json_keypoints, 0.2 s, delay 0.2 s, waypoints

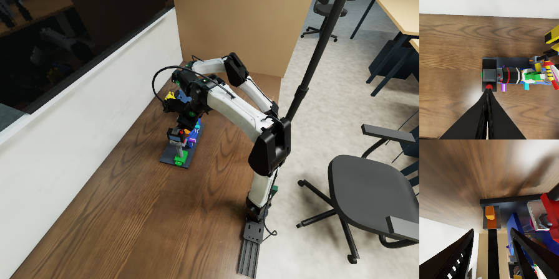R 488 -169 70, 6 63 -78, -100 8 -1, 59. L 367 88 256, 49 3 -87, 5 -100 -1, 0. Camera 117 508 782, 19 -59 -79, -95 -31 0
{"right": {"points": [481.5, -243.8, 163.7, 527.8, -171.8, 70.7, 448.6, -165.6, 69.9]}, "left": {"points": [307.5, 83.9, 360.2, 367.1, 77.5, 255.8, 366.1, 97.5, 255.9]}}

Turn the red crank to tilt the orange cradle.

{"right": {"points": [480.1, -243.4, 160.2, 525.3, -170.6, 67.4, 446.7, -164.5, 67.4]}, "left": {"points": [308.0, 84.4, 359.7, 367.1, 78.5, 255.0, 366.0, 98.5, 255.2]}}
